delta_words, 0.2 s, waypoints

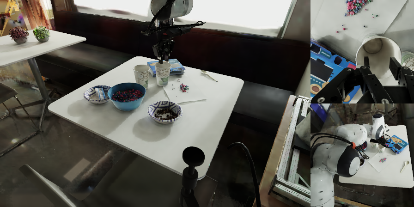R 44 385 943, 1 100 -1, -71 0 -70, 41. Camera 525, 0 57 82, 100 0 0

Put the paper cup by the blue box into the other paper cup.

R left 4 down 24 near 2 tipaway 0 close 1
